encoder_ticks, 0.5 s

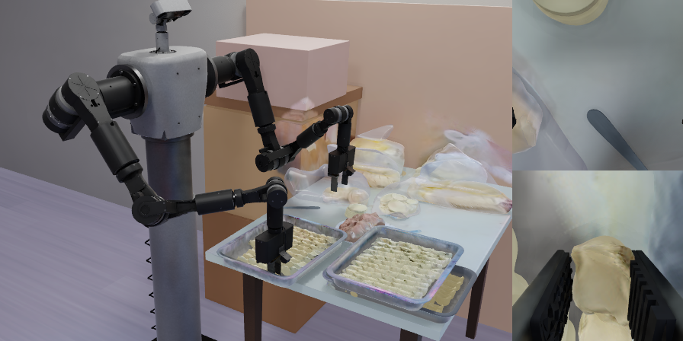R joints -49 88 51 -67 27 100 39, 531 -137 30, 0 0 -100, -6 -100 0, 24. L joints -110 -92 102 -109 -5 131 -14, 473 420 122, -3 -1 -100, -3 -100 1, 80. Camera 1325 -1425 912, -52 78 -34, 83 56 0
1494,3052,2623,1282,2350,3180,2490,24,793,1005,3213,806,1991,3540,1885,80

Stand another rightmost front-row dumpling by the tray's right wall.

1500,3049,2626,1259,2355,3206,2497,25,793,1005,3213,806,1991,3540,1885,80
